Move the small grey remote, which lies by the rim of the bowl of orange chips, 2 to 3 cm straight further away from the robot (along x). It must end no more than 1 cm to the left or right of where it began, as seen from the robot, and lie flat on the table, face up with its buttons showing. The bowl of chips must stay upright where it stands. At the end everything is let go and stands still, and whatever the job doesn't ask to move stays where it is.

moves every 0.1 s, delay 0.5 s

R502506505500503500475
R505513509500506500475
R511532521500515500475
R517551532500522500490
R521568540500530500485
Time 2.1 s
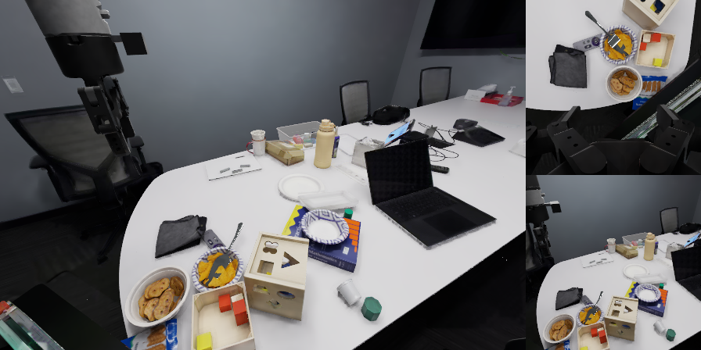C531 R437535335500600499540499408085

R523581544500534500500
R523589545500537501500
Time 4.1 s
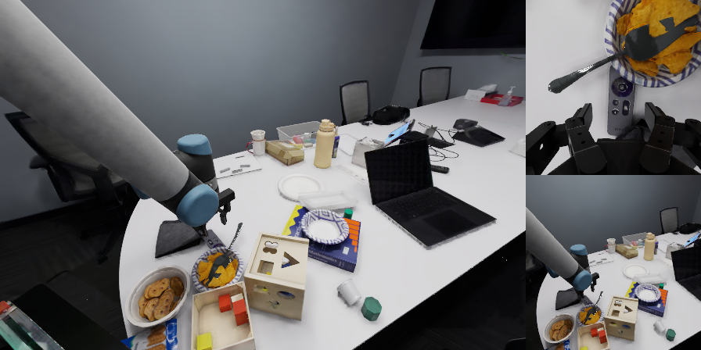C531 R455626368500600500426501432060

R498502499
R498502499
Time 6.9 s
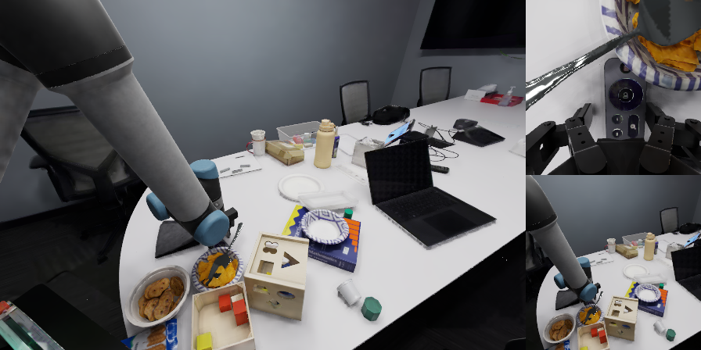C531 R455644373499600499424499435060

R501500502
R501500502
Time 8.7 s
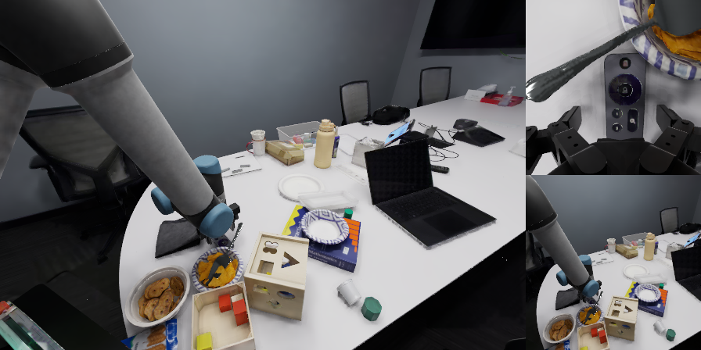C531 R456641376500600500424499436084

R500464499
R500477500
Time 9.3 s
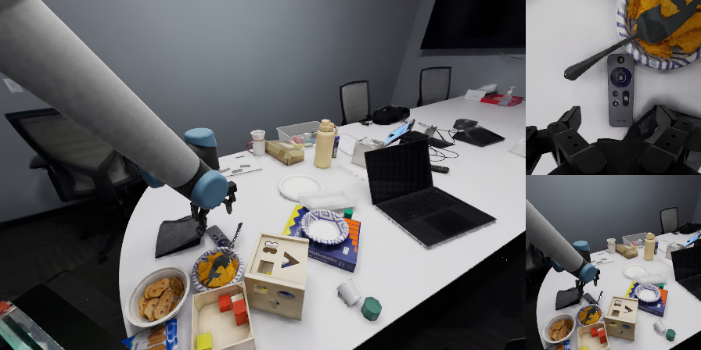C531 R456621376500600499424499435085

R501497500
hold
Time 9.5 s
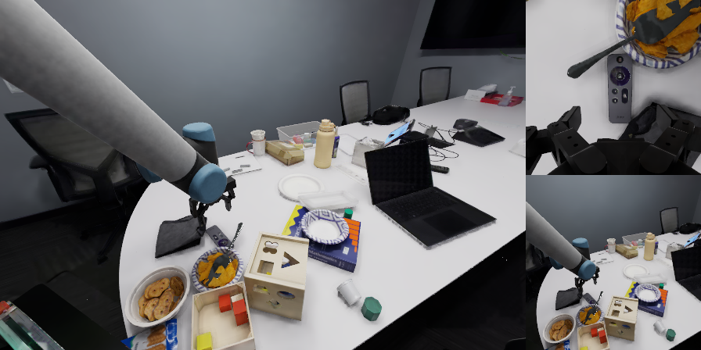C531 R456618376500600499424499435085

hold
hold
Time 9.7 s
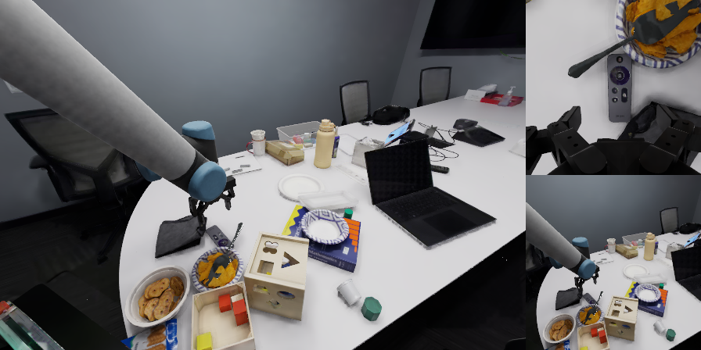C531 R456617376500600499424499435085

hold
hold
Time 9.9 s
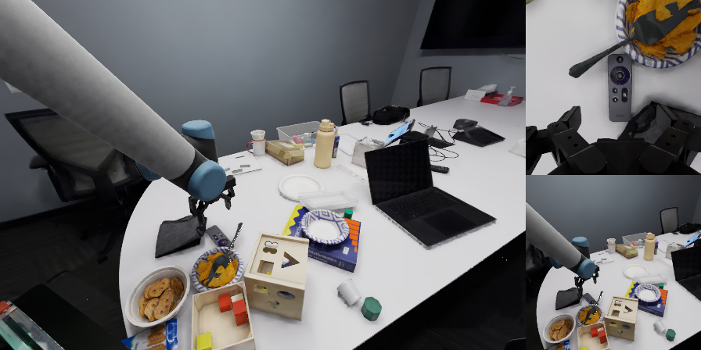C531 R456616376500600499424500435085

hold
hold
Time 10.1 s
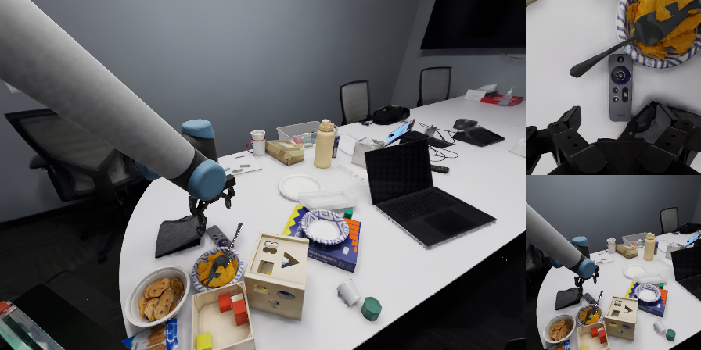C531 R456616376500600500424500435085

hold
hold
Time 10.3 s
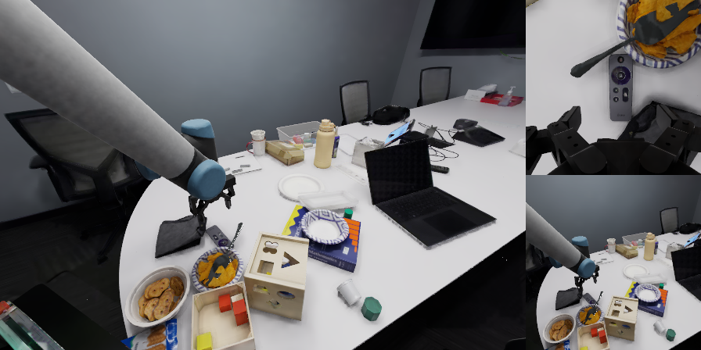C531 R456616376500600500424500435085

hold
hold
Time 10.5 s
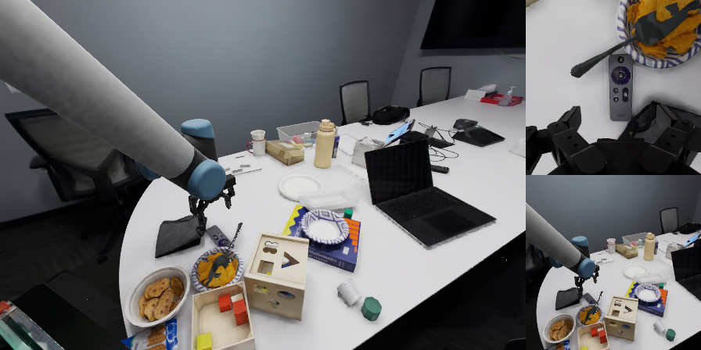C531 R456616376500600500424500435085

hold
hold
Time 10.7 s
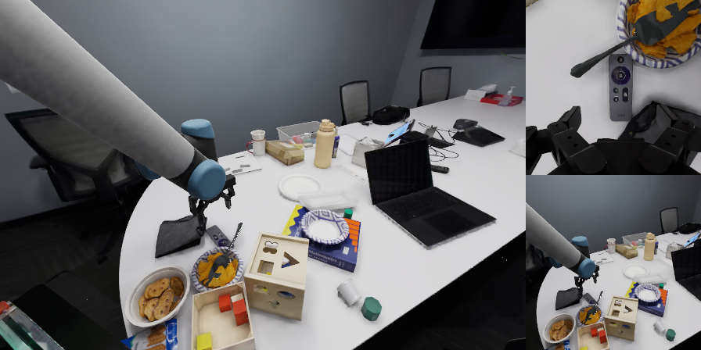C531 R456616376500600500424500435085

hold
hold
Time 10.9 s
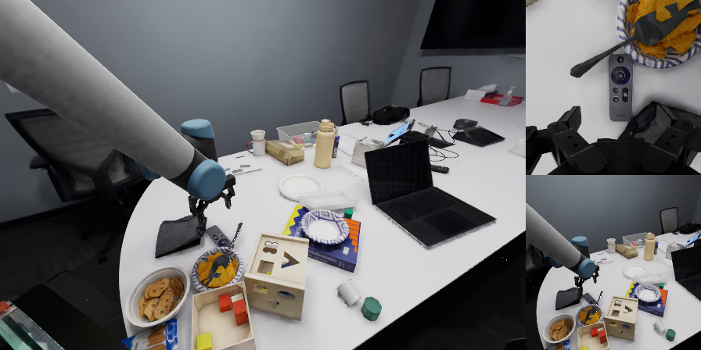C531 R456616376500600500424500435085

hold
hold
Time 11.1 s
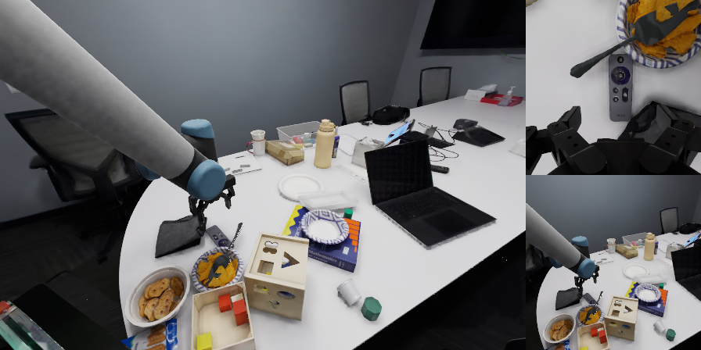C531 R456616376500600500424500435085

done
